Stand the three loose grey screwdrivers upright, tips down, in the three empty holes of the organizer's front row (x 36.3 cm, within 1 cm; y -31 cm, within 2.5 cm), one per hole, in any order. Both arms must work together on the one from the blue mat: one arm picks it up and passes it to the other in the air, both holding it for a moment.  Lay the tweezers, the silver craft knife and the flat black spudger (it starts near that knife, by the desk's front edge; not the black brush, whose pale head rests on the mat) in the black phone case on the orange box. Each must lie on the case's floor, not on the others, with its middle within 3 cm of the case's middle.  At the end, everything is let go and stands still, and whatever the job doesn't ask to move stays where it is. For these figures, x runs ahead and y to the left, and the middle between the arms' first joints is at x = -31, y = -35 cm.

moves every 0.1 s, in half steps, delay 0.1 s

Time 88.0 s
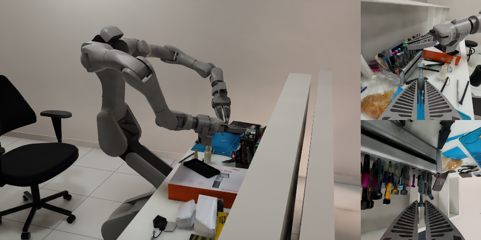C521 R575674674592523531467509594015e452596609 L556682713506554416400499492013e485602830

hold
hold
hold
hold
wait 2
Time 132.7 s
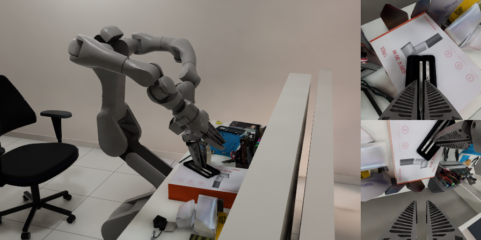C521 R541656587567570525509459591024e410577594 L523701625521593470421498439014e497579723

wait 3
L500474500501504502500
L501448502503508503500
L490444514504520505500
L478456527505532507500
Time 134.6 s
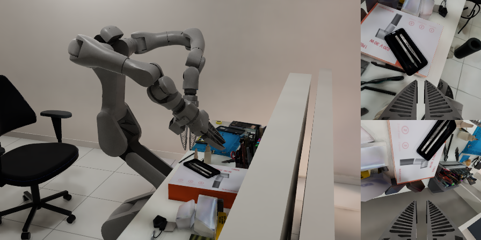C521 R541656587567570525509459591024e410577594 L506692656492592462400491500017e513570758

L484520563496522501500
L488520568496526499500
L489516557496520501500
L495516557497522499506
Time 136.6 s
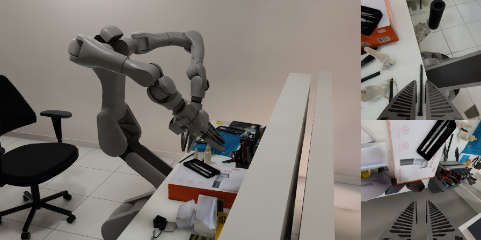C521 R541656587567570525509459591024e410577594 L506711690479594473418498557021e516578781

L501514504
L498510501
L498506501
hold
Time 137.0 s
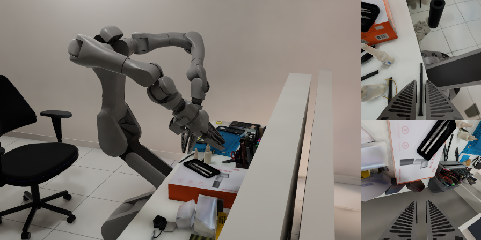C521 R541656587567570525509459591024e410577594 L506713690479594474418498557021e516579780

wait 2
L500506500
L500510500
L498510501
L498510501
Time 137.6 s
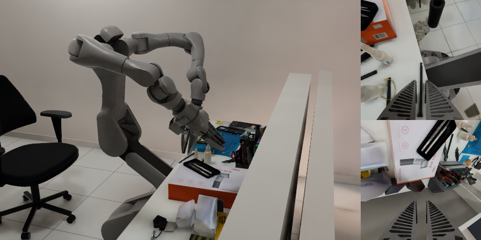C521 R541656587567570525509459591024e410577594 L506715690479594474418498557021e516579780

L500512500
L500510500
L500510500
L500512500
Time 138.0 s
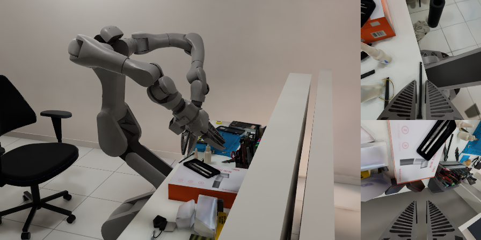C521 R541656587567570525509459591024e410577594 L506717691479594474418498557021e516581779

L500512500
L500510500
L499508498
L499506498
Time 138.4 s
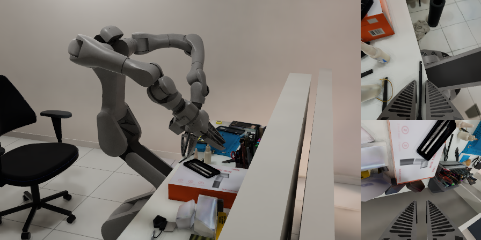C521 R541656587567570525509459591024e410577594 L505719691479594474418498557021e517582779

L502504499
L502504499
hold
L500502500
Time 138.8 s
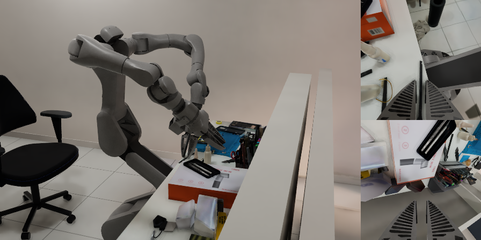C521 R541656587567570525509459591024e410577594 L505719691479594474418498557021e517582779

L502502499
L502504499
hold
L500500500
hold
L500498500
L501496502
L499496503
L501496502
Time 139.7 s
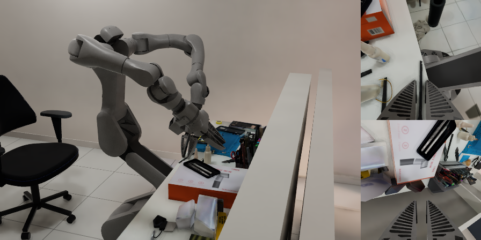C521 R541656587567570525509459591024e410577594 L505719691479594474418498558021e517583779

L501500502
L501504502
L501502502500500500495
L503502501500500500495
L502500499500500500495
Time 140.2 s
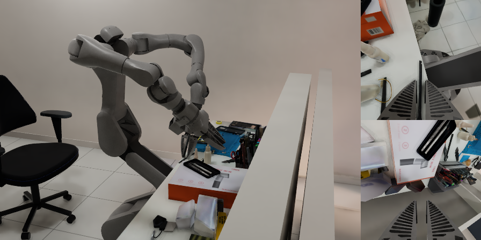C521 R541656587567570525509459591024e410577594 L506720691479594474418498558017e517582779

L500500500500500500495
L498500501500500500495
L498500501500500500495
L500500500500500500495
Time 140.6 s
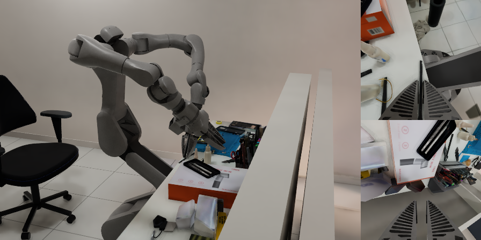C521 R541656587567570525509459591024e410577594 L506720691479594474418498558007e517583779

L501500502500500500495
L501500502500500500495
L500500500500500500495
L500500500500500500495
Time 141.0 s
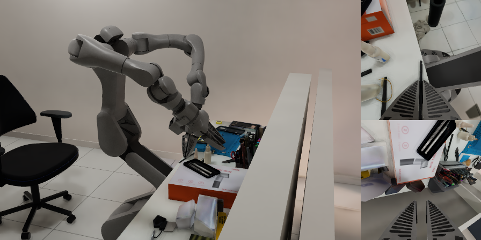C521 R541656587567570525509459591024e410577594 L506720691479594474418498558006e517583779

L500500500500500500508
hold
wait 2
L499468498500492500500
L501438496500486500500
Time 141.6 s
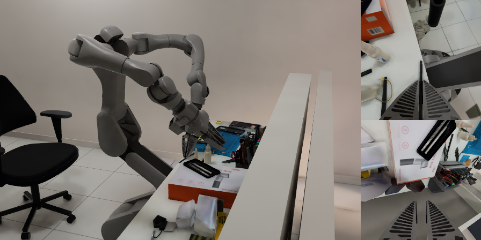C521 R541656587567570525509459591024e410577594 L505718691479594473417497556006e516581780

L512416479500474500500
L517410464498464501500
L520418450500462500500e498492501
L523426441501460502500e503502480
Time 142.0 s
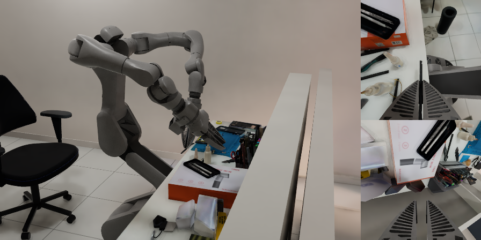C521 R541656587567570525509459591024e410577594 L508699682486593467407498536006e516576781

L518446436502460506500
L522450426501462504500
L523464428501468502500
L519476436503472501500
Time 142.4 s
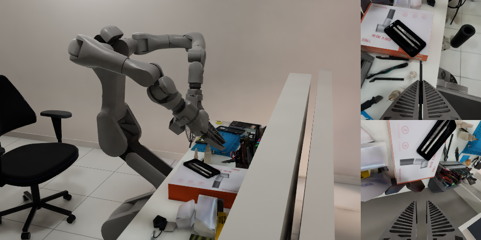C521 R541656587567570525509459591024e410577594 L513688667493593463400496509006e516575772

L517480441503476501500e492480437
L518482436500476500500e490476436
L525478427497472499500
L524482432500474500500
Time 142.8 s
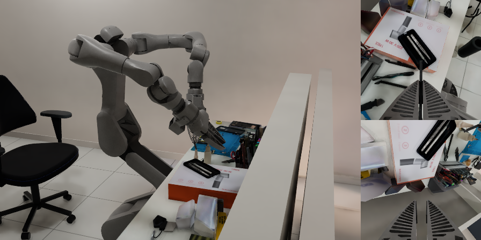C521 R541656587567570525509459591024e410577594 L517684654499593463401495489006e514573759

L523492434500474500500
L524496430500472500500
L518498438500476500500
L518502438502474499500
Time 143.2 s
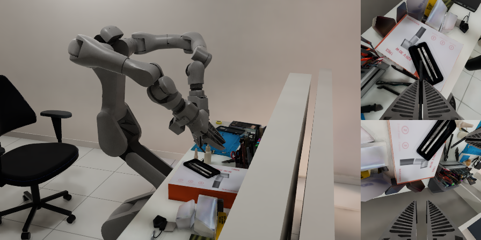C521 R541656587567570525509459591024e410577594 L522684642506593464405495470006e510573746

L519508436502468499500
L512508449502476499500
L505516460502478499500
L507522466502474499500
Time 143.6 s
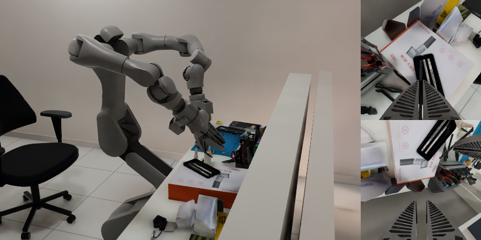C521 R541656587567570525509459591024e410577594 L526685632514594468412496452006e504575734

L504522469502476499500
L500524481502486499500
L495524491500492500500
L495520498501494502500
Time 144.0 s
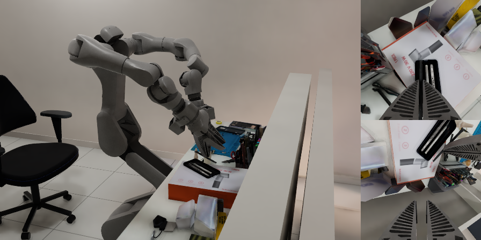C521 R541656587567570525509459591024e410577594 L527690628519594471419498442006e500578727

L495516498501494502500e486496486
L497514499e486492486
L501502491
L498504494500496500500
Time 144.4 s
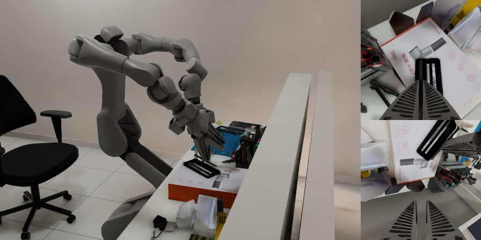C521 R541656587567570525509459591024e410577594 L527693628519594472420498440006e499579725

L499508496
L497510497
L497506499
hold
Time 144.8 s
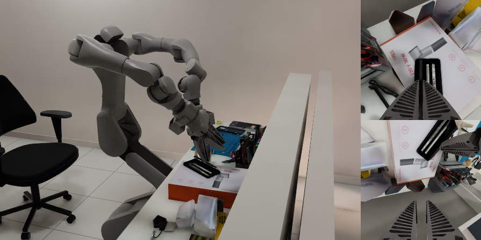C521 R541656587567570525509459591024e410577594 L527695627519594473421498438006e498579724

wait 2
L497506499
L497510499
L497510499
L499510496
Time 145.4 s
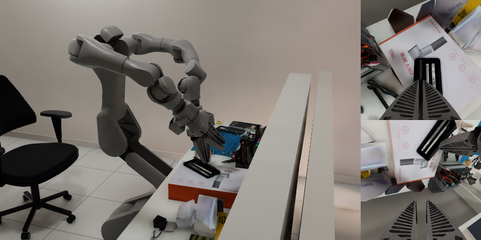C521 R541656587567570525509459591024e410577594 L527696627519594473421498438006e498580724

L499512498
L499512498
L499510498
L499510498
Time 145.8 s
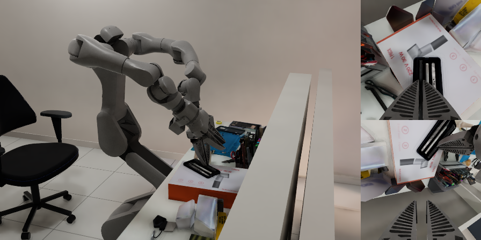C521 R541656587567570525509459591024e410577594 L527698627519594473421498438006e497581723

L500510500
L500510500
L500508500e494494496
L500504500500498500514e494492496
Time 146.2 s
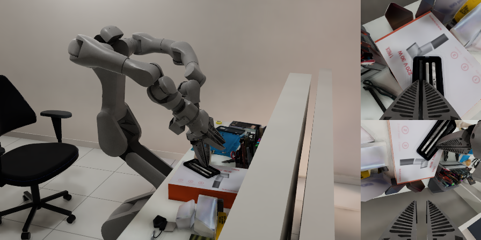C521 R541656587567570525509459591024e410577594 L527701628519594473421498438006e497582723

L500494494497498499508
L499496496
hold
hold
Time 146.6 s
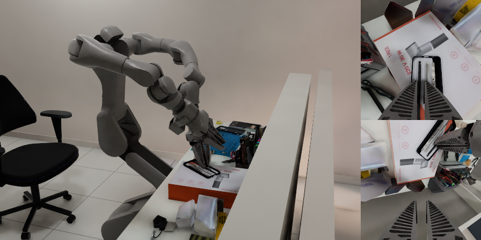C521 R541656587567570525509459591024e410577594 L526701627520594472422498438014e497582723

hold
hold
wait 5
L500472500
L500446500
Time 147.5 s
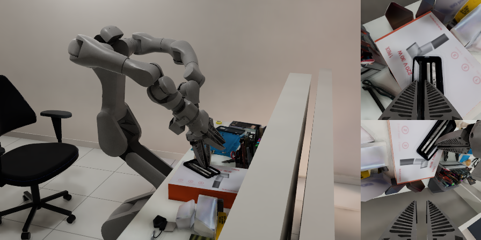C521 R541656587567570525509459591024e410577594 L526699627520594472422498437014e499580725

L493430515492498501500
L485428531485496499500
L483424548488500491540
L479422559493506487540
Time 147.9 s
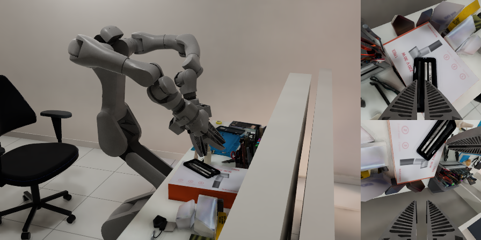C521 R541656587567570525509459591024e410577594 L523685632522592466422496437033e505571736

L476428553494502489540e508424565
L483436547492498490540e495424553
L497456520493498492532
L502482506497498497515
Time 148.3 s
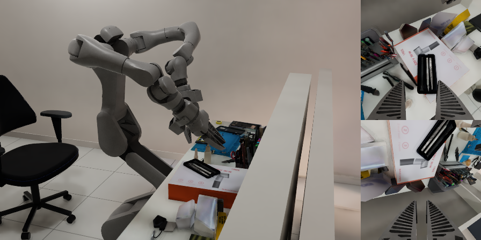C521 R541656587567570525509459591024e410577594 L518673641527589462421498438090e507561747

L503498503500500500505
hold
hold
hold
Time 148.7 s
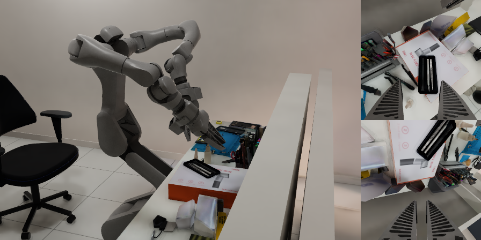C521 R541656587567570525509459591024e411577594 L519673641527588462422498438094e507559749

hold
R510504528497490499500
R522506556493480498500
R517506543495486498500
R518506545495486498500
R523506558492482496500
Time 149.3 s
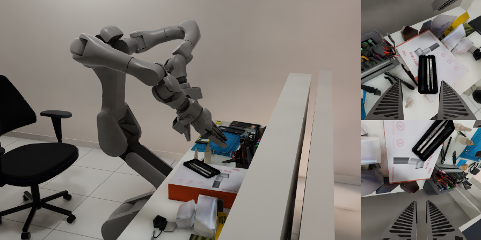C521 R545657595566570529499463593024e414576594 L519673641527589462421498438094e507559749

R527506571490478497500
R526506572490476497500
R528506573490476497500
R528506573492478496500e534506505
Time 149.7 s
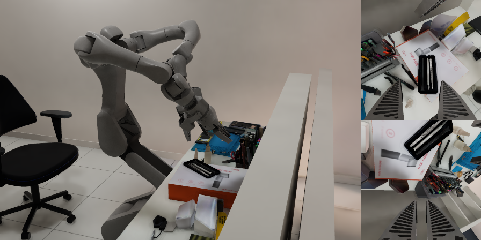C521 R551657609563570534483469594024e419575595 L519673641527589462421498438094e507559749

R516506545495486498500e520510501
R509514542496486499500
R518510557493480498500
R528504573490476497500
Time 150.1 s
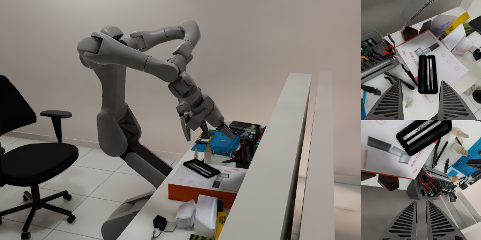C521 R555657620560570539471474592024e425575597 L519673641527589462421498438094e507559749

R516506543493486498500
R516506543495486498500
R523506558492482496500
R529504570490478497500
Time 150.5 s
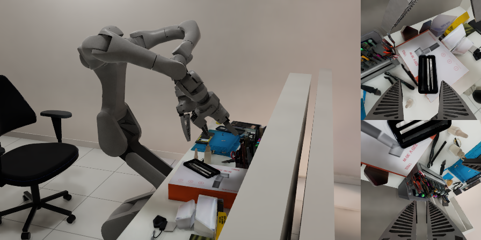C521 R560658631556571542460479589024e431574599 L519673641527589462421498438094e507559749

R516506543495486498500
R516508543495486498500e527512510
R523508558492480496500
R522514568491478499500
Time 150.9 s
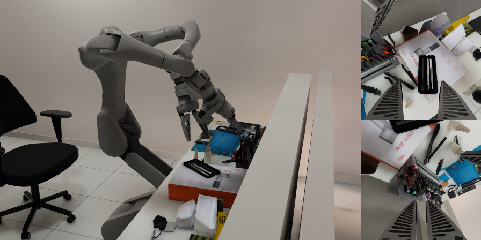C521 R564658641553572545448485584024e438574602 L519673641527589462421498438094e507559749

R516510543494486500500
R518510545495484498500
R524514555492480496500
R527516569490476495500
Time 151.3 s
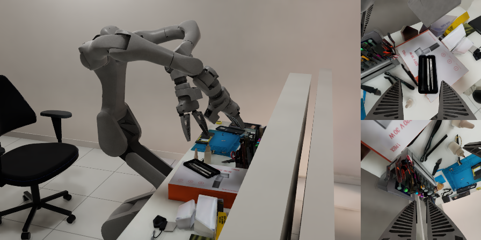C521 R569660652548573548438489578024e446575607 L519673641527589462421498438094e507559749

R526524567490474495500
R523528558490476497500
R519528546492480496500
R515520535495486498500e526524520
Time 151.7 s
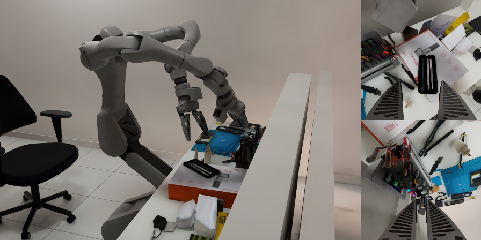C521 R574664663543575550426497567024e455577613 L519673641527589462421498438094e507559749

R509522524497492499500
R505530513498494501500
R504526511
R506520511497496499500
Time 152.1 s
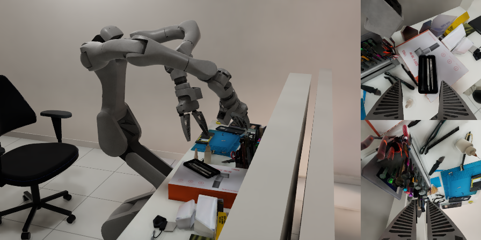C521 R575668666541576551423498564024e458581616 L519673641527589462421498438094e507559749

R503516509
R505512507
R504512505500498500500
R505512507
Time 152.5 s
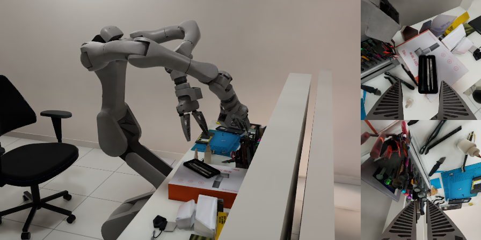C521 R576670667540576551422499563024e460583617 L519673641527589462421498438094e507559749

R503512508500496500500
R502508506
R501504504
hold
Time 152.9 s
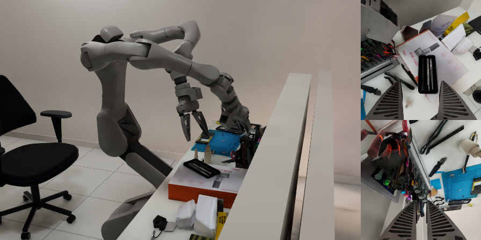C521 R577672668540576551422499562024e461584618 L519673641527589462421498438094e507559749

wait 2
R502504506
R502508506
R502510506
R504510505
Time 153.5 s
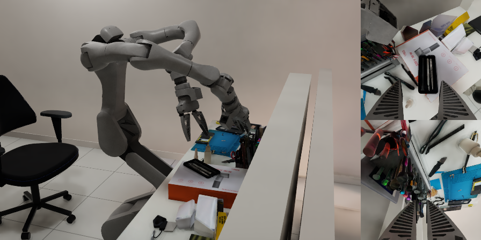C521 R577673669539576552421499562024e461585618 L519673641527589462421498438094e507559749

R506512504
R506512504
R504510505
R504510505
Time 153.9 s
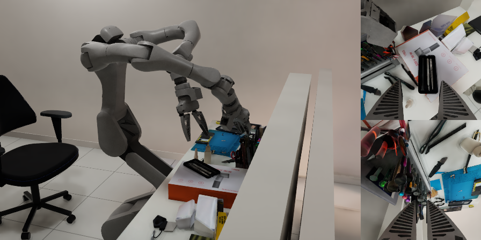C521 R578675670539576552421499562024e462587619 L519673641527589462421498438094e507559749

R503506501499500498500
R504506501
R503508501
R503510503
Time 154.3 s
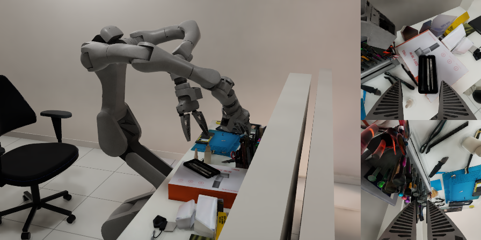C521 R578677670540576552421499562024e462587619 L519673641527589462421498438094e507559749

R503510503
R503506501
hold
R502500499500500500476
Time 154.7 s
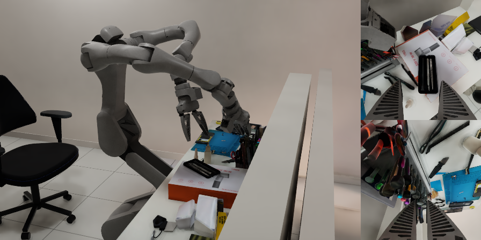C521 R578678671540576552421499561024e463588620 L519673641527589462421498438094e507559749

R502500499500500500476
R500500500500500500484
R501500502500498500484
R501500502500498500484
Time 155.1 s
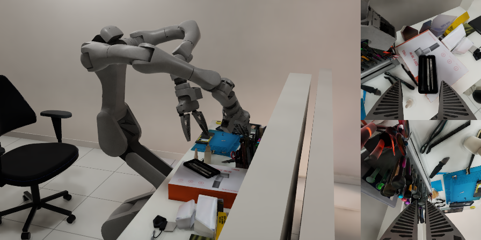C521 R579678671540576552421500561017e463588620 L519673641527589462421498438094e507559749

hold
hold
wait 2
R499500498
R499498496
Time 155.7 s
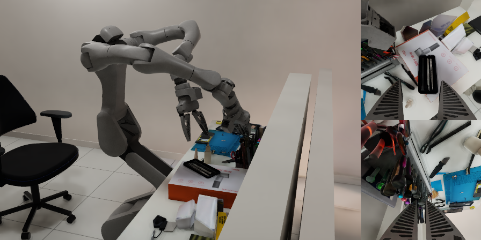C521 R579678671539576552421499561017e463589620 L519673641527589462421498438094e507559749

R498498494
R497498492
R498502494
R501504496
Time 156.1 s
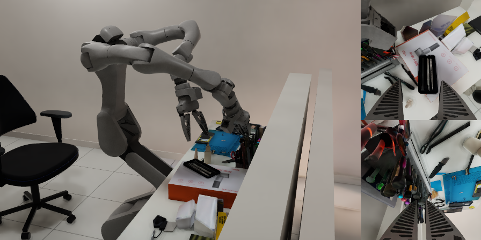C521 R578678671539576552421499561017e463589620 L519673641527589462421498438094e507559749

R501506496
R499508496
R499508496
R499506496
